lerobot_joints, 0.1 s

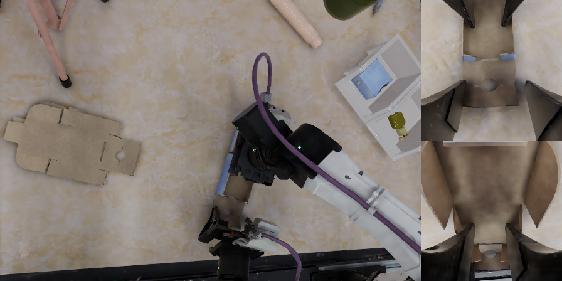R joints 40 122 90 -59 1 59, 272 -36 14, -2 0 -100, -32 -95 1, 40. L joints -79 97 39 8 -48 -41, 175 -11 25, 81 -28 -52, -33 -94 -1, 76. Camera 302 199 703, 5 -24 -97, -1 -97 24
{"right_j1.pos": 40.5, "right_j2.pos": 121.7, "right_j3.pos": 90.2, "right_j4.pos": -58.7, "right_j5.pos": 0.7, "right_j6.pos": 59.1, "right_grip.pos": 44, "left_j1.pos": -79.2, "left_j2.pos": 97.5, "left_j3.pos": 39.0, "left_j4.pos": 8.0, "left_j5.pos": -47.6, "left_j6.pos": -40.8, "left_grip.pos": 83}

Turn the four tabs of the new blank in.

{"right_j1.pos": 40.6, "right_j2.pos": 121.9, "right_j3.pos": 90.1, "right_j4.pos": -58.7, "right_j5.pos": 1.0, "right_j6.pos": 58.8, "right_grip.pos": 43, "left_j1.pos": -79.8, "left_j2.pos": 96.7, "left_j3.pos": 37.0, "left_j4.pos": 8.5, "left_j5.pos": -49.6, "left_j6.pos": -42.2, "left_grip.pos": 84}
